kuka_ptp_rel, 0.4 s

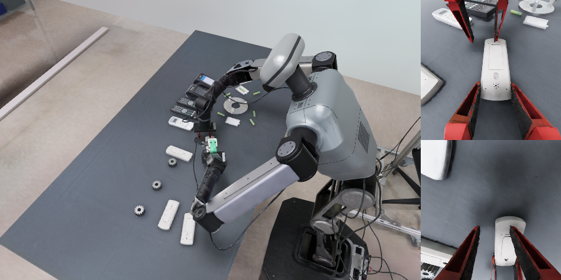R joints 20 168 -93 -22 -85 139, 442 -48 30, 0 -1 -100, -87 -49 0, 44. L joints 2 144 -63 73 40 -38, 370 26 13, 38 -67 -64, -87 -49 -1, 49. Camera 25 835 1167, 26 -59 -76, -91 -40 0

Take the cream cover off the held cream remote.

R: PTP_REL {A1 -0.14, A2 0.88, A3 -0.09, A4 -0.27, A5 -0.33, A6 0.74}
R: GRIP(44.9)
L: GRIP(5.1)
